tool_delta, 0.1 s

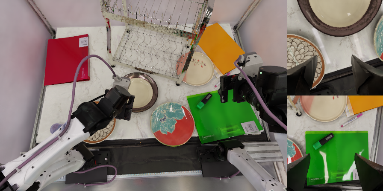R 337 564 241, -3 68 73, 97 -14 18, 84. L -91 674 188, 18 84 51, 96 -5 -26, 63. Camera 815, 1 94 35, 100 -1 0

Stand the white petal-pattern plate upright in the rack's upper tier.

L464494502547493520487
